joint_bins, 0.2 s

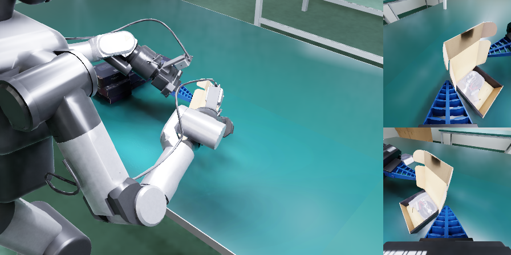R joints -10 -30 4 -106 138 -49 74, 491 -194 72, 73 37 -57, 46 -89 1, 0. L joints -51 16 -23 -58 -109 -49 -40, 549 -54 75, 40 -72 -57, -87 -48 1, 0. Camera -356 -857 878, 60 53 -60, 67 -75 0

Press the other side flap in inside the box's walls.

130 133 130 121 138 124 134 0 133 135 116 110 125 132 111 0
